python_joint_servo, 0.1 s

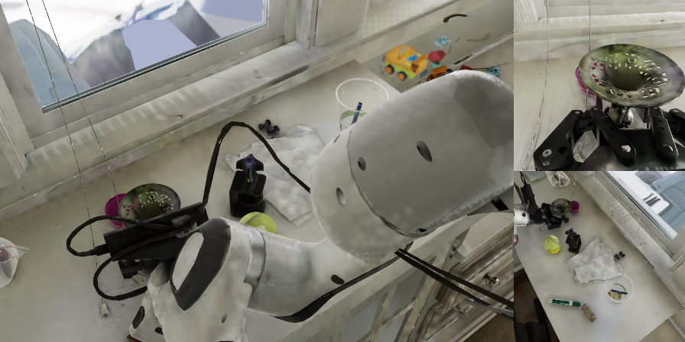R joints -11 10 50 -137 -123 134 -38, 540 308 22, 91 2 -42, 2 -100 0, 50. Camera -6 360 744, 62 -26 -74, -39 -92 0
arm.servo_j([-0.193, 0.177, 0.871, -2.397, -2.144, 2.344, -0.657])
arm.gripper.move(0.050)

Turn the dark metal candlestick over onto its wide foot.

arm.gripper.move(0.047)
